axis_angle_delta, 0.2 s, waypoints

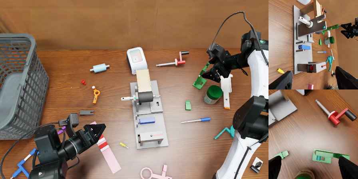R 493 -293 181, 32 52 -79, 84 -54 -2, 85. L 219 169 203, 62 -64 -45, 4 -54 84, 60. Camera 20 36 866, 48 0 -88, -2 -100 -1

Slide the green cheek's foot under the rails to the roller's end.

right position: 1.0 -2.4 0.3; rotation: 0.28 -0.25 -0.93 5.3; gripper: 8.6
left position: 0.0 0.0 0.0; rotation: -0.78 0.09 -0.62 0.1; gripper: 5.9
